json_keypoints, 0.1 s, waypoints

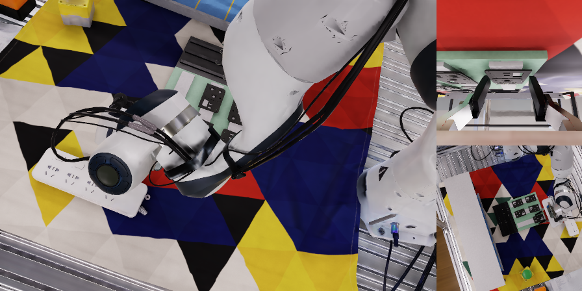R 520 8 26, -1 -74 -67, 100 -1 0, 54. Camera 399 423 743, -1 -49 -87, -94 -30 18
{"arm": {"points": [521.4, 97.3, 105.9, 483.6, 8.4, 25.8, 557.2, 7.5, 25.8]}}

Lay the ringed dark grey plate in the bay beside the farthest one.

{"arm": {"points": [518.9, 96.3, 107.0, 483.1, 7.7, 26.6, 552.3, 6.5, 26.9]}}
